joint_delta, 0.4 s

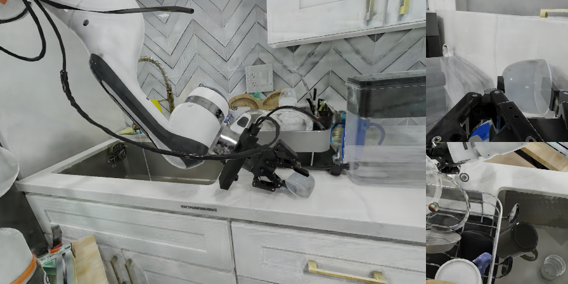R joints -17 9 4 -132 -112 144 49, 592 -223 285, 53 -68 -50, -31 40 -86, 47. Camera 185 -481 566, 52 78 -33, 80 -59 -12

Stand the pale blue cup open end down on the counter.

R500496498497502501498460
